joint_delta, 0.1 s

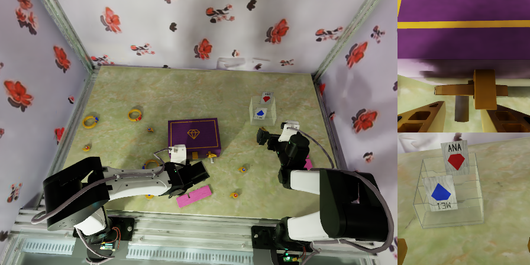R joints -2 91 20 49 -4 3, 381 -310 73, 92 3 -39, 0 -100 -8, 101. L joints -64 100 49 -24 -39 -64, 238 70 20, 64 12 -76, 14 -99 -4, 30. Camera -21 -15 784, 47 2 -88, 6 -100 1

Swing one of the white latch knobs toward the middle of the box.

L486552559498512489501
